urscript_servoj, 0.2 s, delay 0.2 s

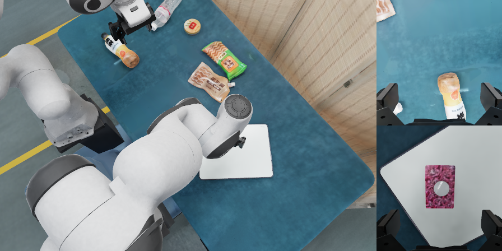R joints 4 -6 8 -154 1 148 -61, 403 -170 139, 0 0 -100, 45 -89 0, 85. L joints -1 -41 -1 -153 0 112 45, 331 245 323, 1 1 -100, -100 2 -1, 85. Camera 172 -295 1089, 16 24 -96, 83 -56 0
servoj([0.0638, -0.1093, 0.1377, -2.6873, 0.0237, 2.5811, -1.0685]) # right
rq_move(1) # right
servoj([-0.0088, -0.7199, -0.0133, -2.6728, 0.0049, 1.9619, 0.7881]) # left
rq_move(0) # left

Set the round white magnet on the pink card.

servoj([0.0545, -0.0954, 0.1427, -2.6795, 0.0232, 2.5831, -1.0706]) # right
rq_move(0) # right
